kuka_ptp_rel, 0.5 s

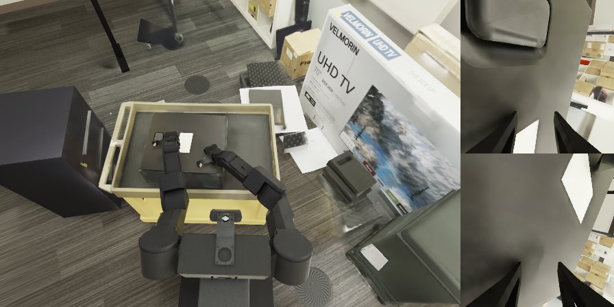R joints -52 -1 62 -57 37 40 15, 583 123 199, 60 45 -66, 52 40 75, 39. L joints 44 -3 13 53 80 46 -4, 674 324 199, 76 15 -63, 62 11 77, 38. Camera -120 -16 1425, 49 1 -87, 3 -100 0

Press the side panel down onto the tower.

R: PTP_REL {A1 3.01, A2 6.20, A3 -3.37, A4 -18.93, A5 -7.04, A6 5.36, A7 13.14}
R: GRIP(40.4)
L: PTP_REL {A1 -5.94, A2 -2.41, A3 -1.28, A4 19.56, A5 -0.49, A6 11.46, A7 -7.30}
L: GRIP(39.7)
